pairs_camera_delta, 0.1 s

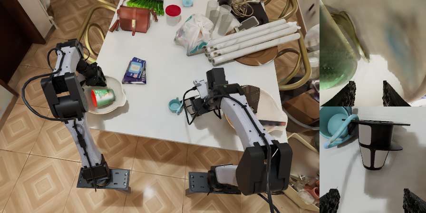R 177 2 825, -15 17 97, 92 -34 20, 65. L -271 -117 919, 39 35 85, -22 -86 46, 31. Camera 858, 1 -46 -89

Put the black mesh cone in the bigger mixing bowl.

R: position x=-2 y=+5 z=+31 rotation rx=-0.1 ry=+1.2 rz=+2.1 grip=+1 | L: position x=+0 y=-19 z=-35 rotation rx=+0.2 ry=-0.2 rz=+0.3 grip=-1
